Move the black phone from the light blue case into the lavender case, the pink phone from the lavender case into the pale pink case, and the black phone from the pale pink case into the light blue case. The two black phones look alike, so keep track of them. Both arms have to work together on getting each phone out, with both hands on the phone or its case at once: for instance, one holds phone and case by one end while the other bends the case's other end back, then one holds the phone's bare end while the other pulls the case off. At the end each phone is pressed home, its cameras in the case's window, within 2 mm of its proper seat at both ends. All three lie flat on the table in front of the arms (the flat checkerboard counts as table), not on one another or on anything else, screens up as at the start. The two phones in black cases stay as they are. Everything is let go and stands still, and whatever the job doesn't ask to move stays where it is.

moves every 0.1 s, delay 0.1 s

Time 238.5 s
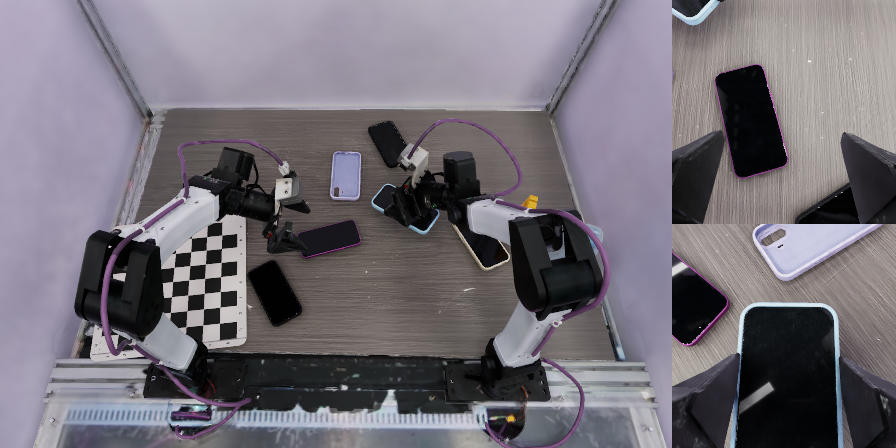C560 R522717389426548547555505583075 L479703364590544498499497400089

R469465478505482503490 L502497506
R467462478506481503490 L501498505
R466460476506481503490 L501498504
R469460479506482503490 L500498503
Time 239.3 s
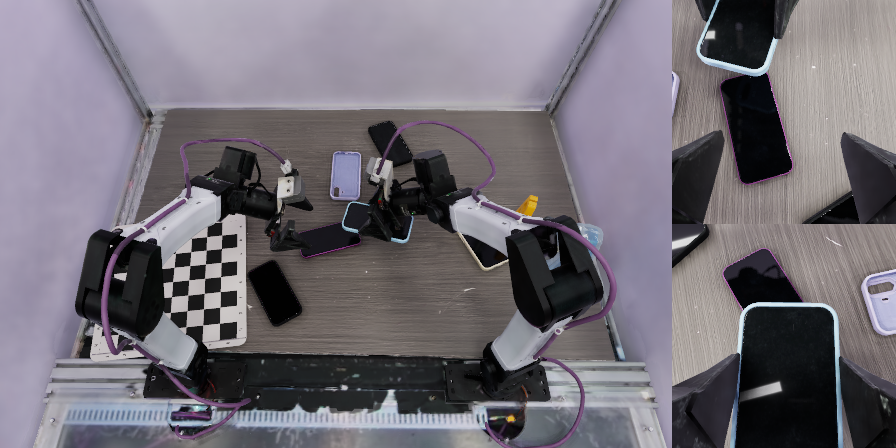C560 R503710373414548518523505597075 L479702365590544499500498400089

R477466481504486504490 L500498502
R481468485504488504490 L500498502
R484470488504490504490 L500499502
R486471490503491504490
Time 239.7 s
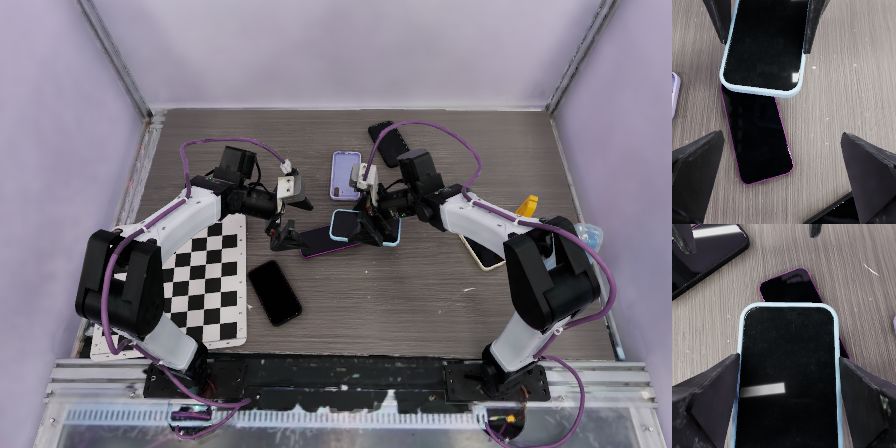C560 R497708368412547509512505599075 L479702365590544499500499400089

R487472492503492504490
R490473495503494504490
R491478496503495504490
R491482496503495504490
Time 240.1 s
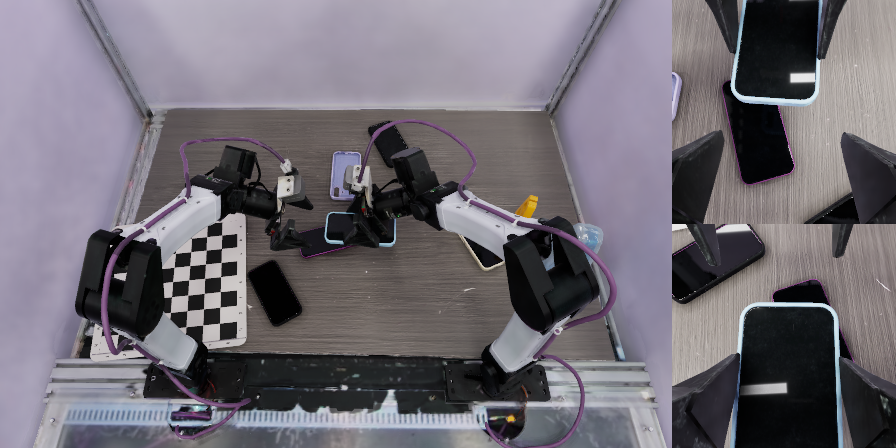C560 R495706366412547505508504600075 L479702365590544499500499400089

R491484495503495504490
R491485495502495504490
R492485497502496504490
R494485499502496504490
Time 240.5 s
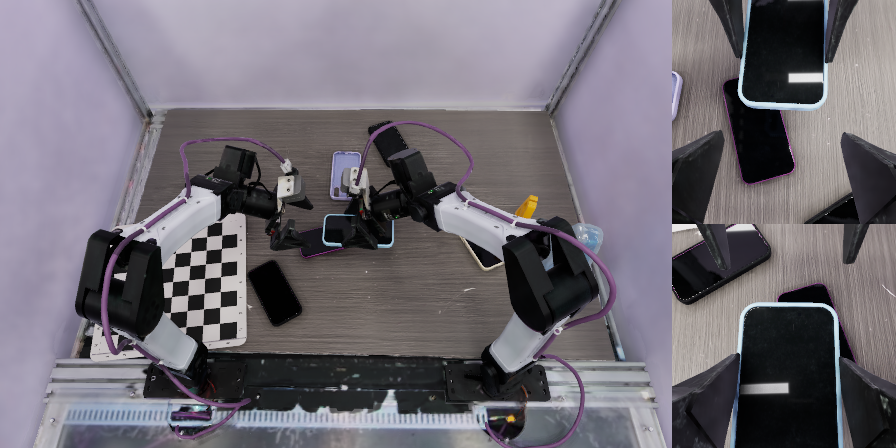C560 R494706365412547503505504600075 L479702366590544499500499400089

R495486500502497504490
R495486500502497504490
R495486500502497503490
R495486501502498503490
